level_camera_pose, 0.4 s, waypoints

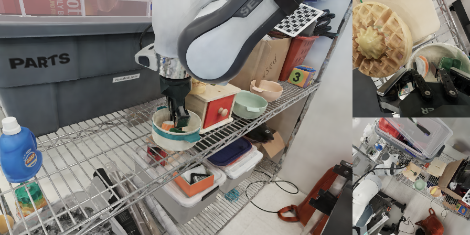R 30 319 500, 9 97 23, 28 19 -94, 39. Camera 353, 5 51 86, 100 -10 0
R507580375509597523528519406039

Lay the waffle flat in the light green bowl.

R509553366508598516484518403040
